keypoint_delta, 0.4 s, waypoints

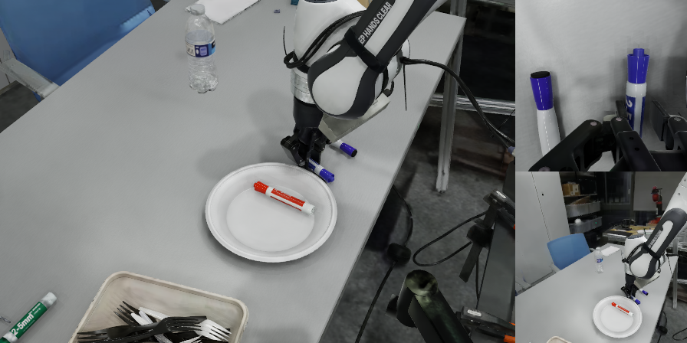R 98 720 759, 0 100 0, -74 0 -67, 30. Camera 732, 0 70 71, 100 0 0

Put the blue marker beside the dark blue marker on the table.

R503505500504500504497500498
